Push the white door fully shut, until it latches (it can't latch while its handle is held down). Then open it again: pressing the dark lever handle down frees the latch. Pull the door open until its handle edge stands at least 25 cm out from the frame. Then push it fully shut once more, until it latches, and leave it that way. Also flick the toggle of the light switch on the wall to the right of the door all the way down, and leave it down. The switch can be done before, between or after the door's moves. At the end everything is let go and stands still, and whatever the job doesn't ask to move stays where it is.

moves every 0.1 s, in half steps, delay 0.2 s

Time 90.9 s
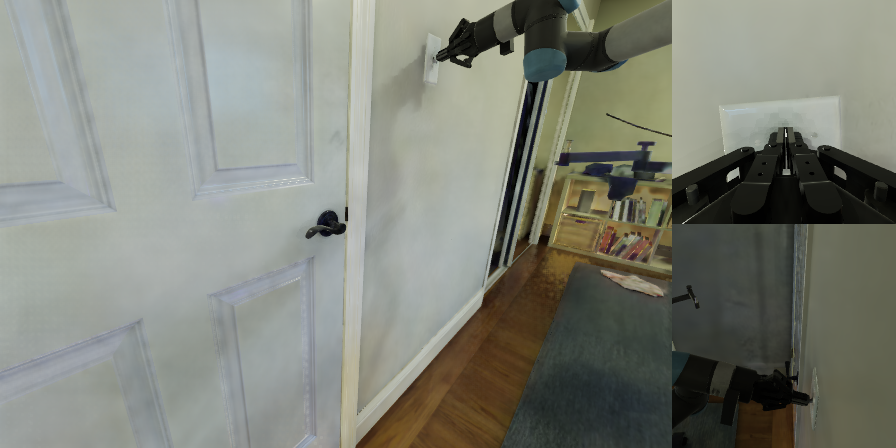C517 R578442482441523578513597481001

R522486476502500500540
R522478474502500500540
R523470472502500500540
R520472476502500500540
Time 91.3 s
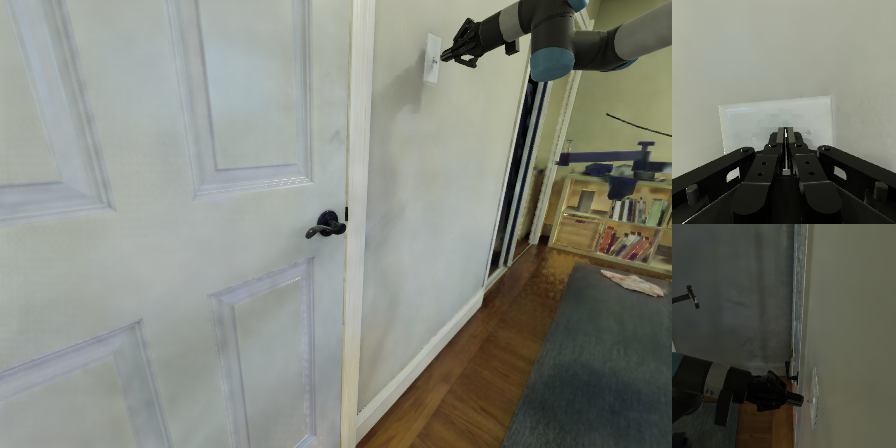C517 R580442480441523577513597481001

R518468478500500500540
R516462480500500500540
R514458483500500500540
R512458483500500500540
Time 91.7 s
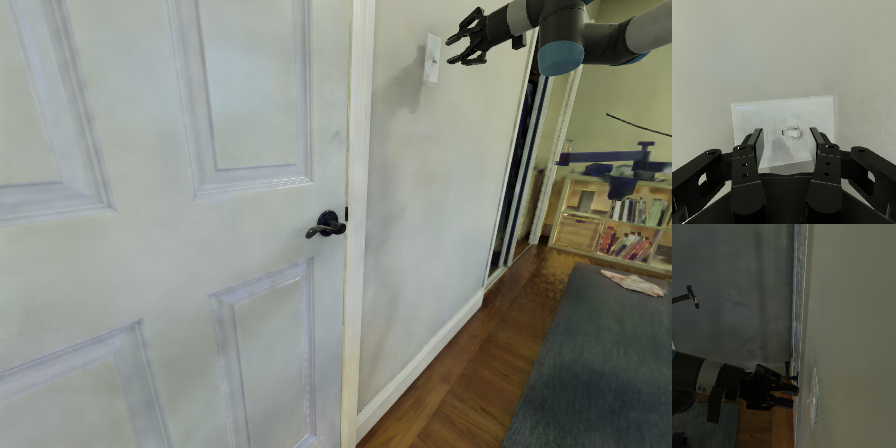C517 R583439477441523578513597482041

R511464487502500500535
R507472489502500500522
R505480491502500500507
R503484494
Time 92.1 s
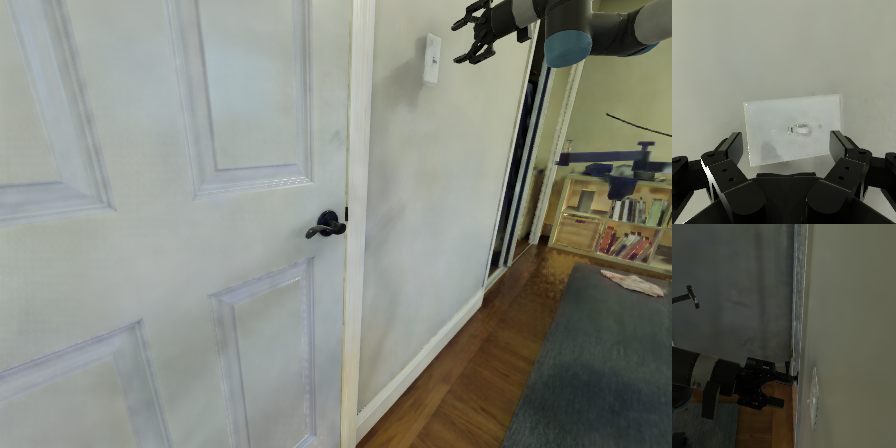C517 R584436476441523577513597481081

R501486494
R502488496
R502488496
R502492496
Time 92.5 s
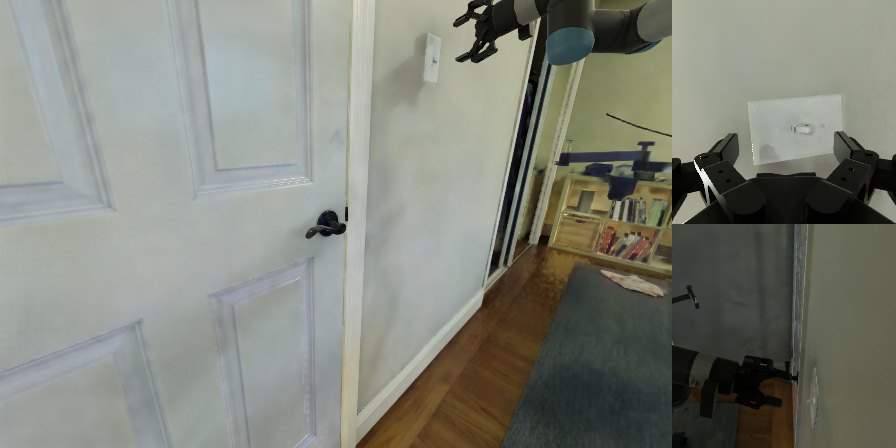C517 R584435476441523577513597481085

R502496498
hold
hold
hold
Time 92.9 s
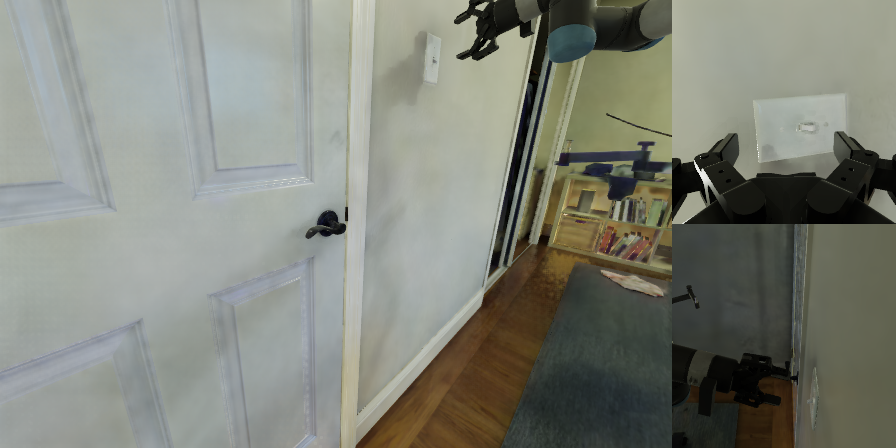C517 R584434475441522578513597482085

hold
hold
hold
hold
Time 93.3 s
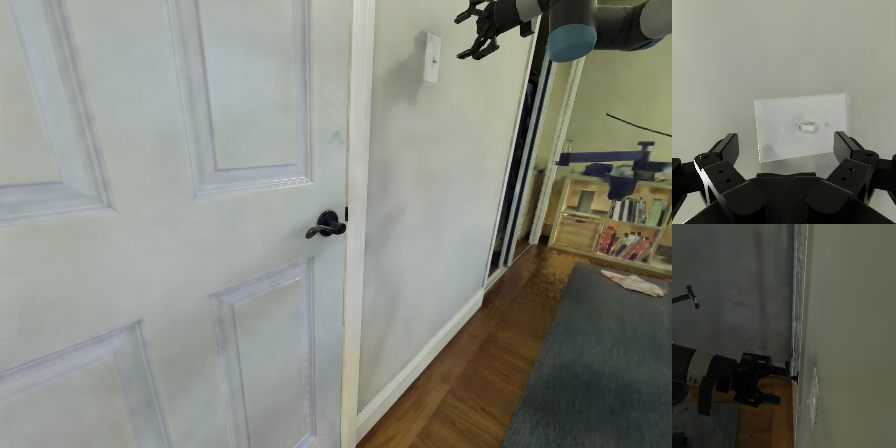C517 R585433475441522578513597482085

hold
hold
hold
hold
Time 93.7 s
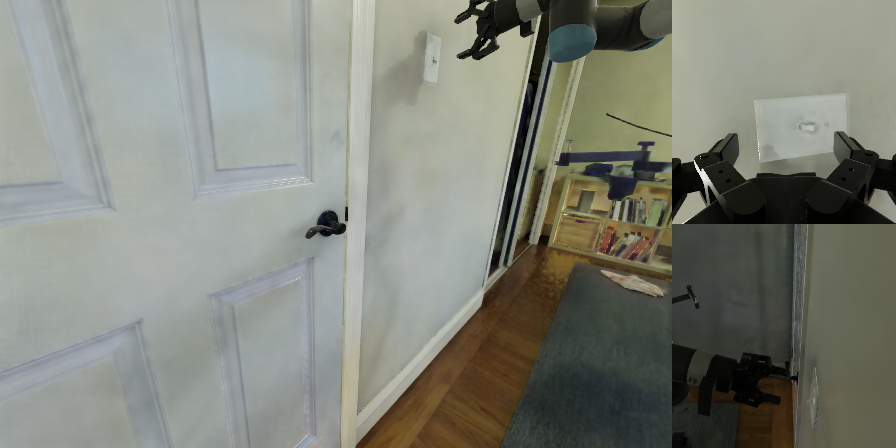C517 R584434475441522578513598482085

hold
hold
hold
hold
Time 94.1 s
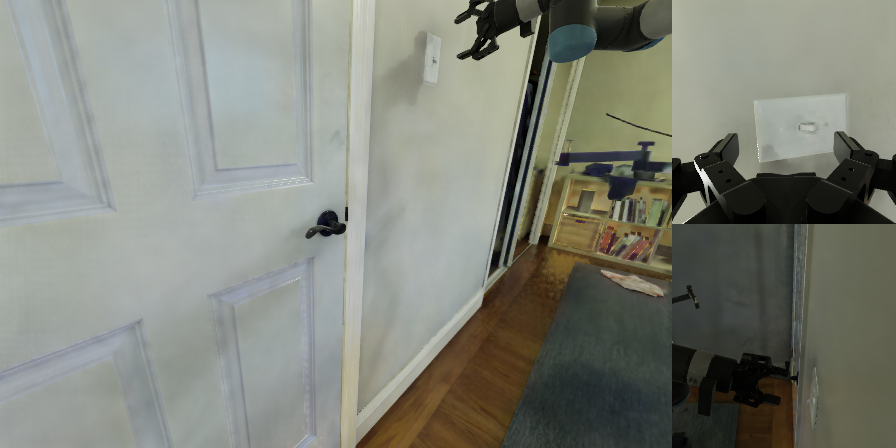C517 R584434475441522578513597482085

done
